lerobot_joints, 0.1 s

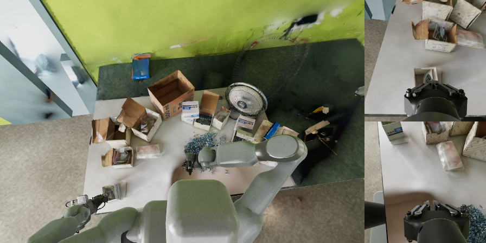R joints 67 60 -116 129 97 -21 -3, 302 -7 149, 5 40 -91, 99 -10 0, 13. L joints 30 43 65 -131 -96 0 7, 163 434 117, 47 -12 -87, 13 -97 21, 1. Camera 42 9 1288, 45 -2 -89, -1 -100 1
{"right_j1.pos": 67.1, "right_j2.pos": 59.9, "right_j3.pos": -116.0, "right_j4.pos": 129.5, "right_j5.pos": 96.5, "right_j6.pos": -21.5, "right_j7.pos": -2.8, "right_grip.pos": 15, "left_j1.pos": 30.2, "left_j2.pos": 43.1, "left_j3.pos": 65.3, "left_j4.pos": -131.2, "left_j5.pos": -96.3, "left_j6.pos": -0.2, "left_j7.pos": 7.3, "left_grip.pos": 2}

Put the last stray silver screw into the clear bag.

{"right_j1.pos": 67.1, "right_j2.pos": 59.9, "right_j3.pos": -116.0, "right_j4.pos": 129.5, "right_j5.pos": 96.5, "right_j6.pos": -21.5, "right_j7.pos": -2.8, "right_grip.pos": 16, "left_j1.pos": 30.1, "left_j2.pos": 40.0, "left_j3.pos": 67.1, "left_j4.pos": -129.7, "left_j5.pos": -95.5, "left_j6.pos": -1.8, "left_j7.pos": 5.6, "left_grip.pos": 0}
